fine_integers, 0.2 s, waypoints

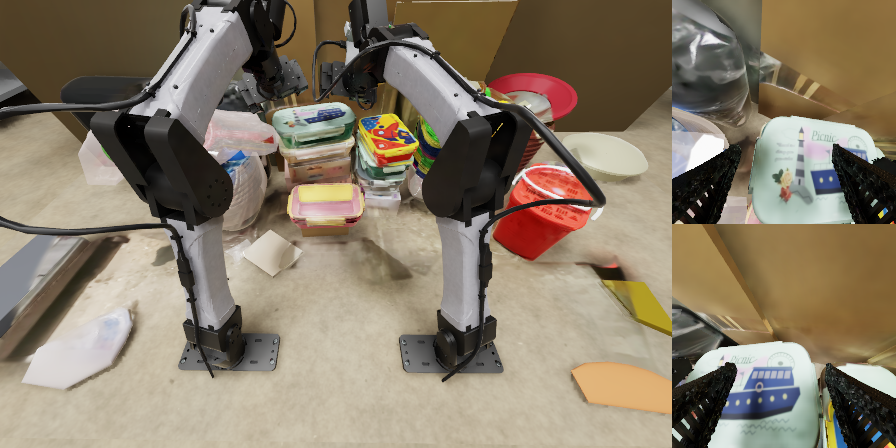R 547 0 302, 74 36 -56, 27 -93 -25, 94. L 506 151 305, 68 8 -73, 37 -90 24, 94. Camera -86 1 553, 62 1 -78, 1 -100 -1
54698,-27,30242,-25026,-1913,-12301,9400,50615,15118,30546,27569,6761,11220,9400

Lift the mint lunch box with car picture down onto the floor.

54559,-387,28103,-25737,-1598,-11553,9400,50613,14688,28379,27858,6664,10116,9400
